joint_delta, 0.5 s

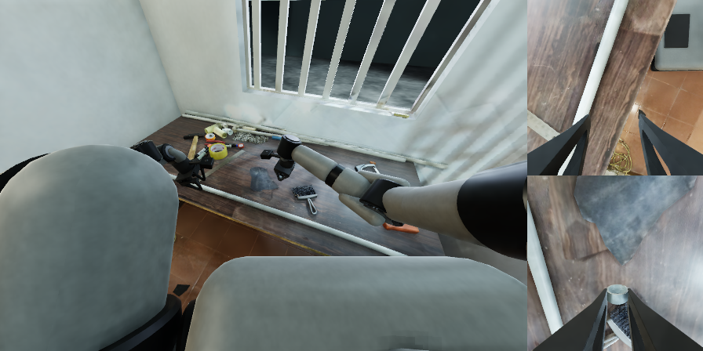R joints -33 6 -43 -82 -39 70 -73, 568 -19 92, 7 15 -99, 90 -44 0, 20. L joints -28 63 -30 -92 -3 2 -73, 508 310 117, 1 -34 -94, -100 2 -1, 50. Torso joints 616. Base. Camera 63 58 622, 70 0 -72, 0 -100 0

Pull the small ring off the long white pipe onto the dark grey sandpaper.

R500500500500500500500480 L500500500500500500500501 B521512527
